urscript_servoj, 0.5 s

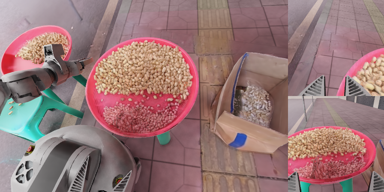R joints -143 4 9 -166 5 -25 6, 352 -261 615, 92 -1 -38, 0 -100 1, 119. L joints 44 -15 13 -84 -27 49 47, 753 54 543, 79 9 -60, 20 -97 13, 34. Camera 385 -423 1054, 41 25 -88, 28 -95 -14
servoj([-2.5039, 0.0618, 0.1509, -2.8996, 0.0832, -0.4342, 0.1053]) # right
rq_move(2) # right
servoj([0.7650, -0.2574, 0.2343, -1.4712, -0.4792, 0.8620, 0.8170]) # left
rq_move(182) # left

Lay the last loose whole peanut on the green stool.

servoj([0.5943, -0.2140, 0.5187, -1.2395, -0.5639, 0.8411, 0.7155]) # left
rq_move(180) # left
